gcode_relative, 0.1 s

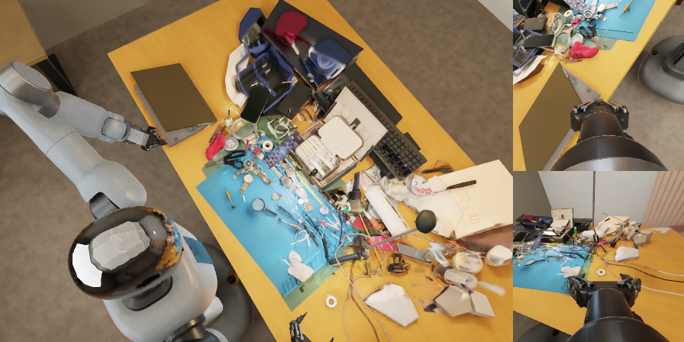R 300 -331 113, 78 22 -58, 25 -97 -3, 103. L 181 528 16, 44 -2 -90, -76 -54 -36, 0. Camera 154 -192 1352, 19 30 -94, 84 -53 0

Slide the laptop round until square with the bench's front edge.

T2 G91 G1 X-0.3 Y-0.1 Z-0.3
